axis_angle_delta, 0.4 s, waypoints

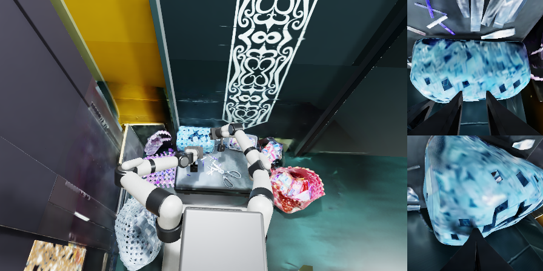R 576 28 113, 26 58 -77, -41 79 45, 0. L 470 115 118, 64 6 -77, -8 100 2, 28. Camera -149 21 1340, 51 3 -86, 6 -100 0

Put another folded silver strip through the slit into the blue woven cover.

right position: 0.0 0.0 0.0
left position: -4.6 -0.9 -2.6; rotation: -0.07 1.00 -0.06 25.3
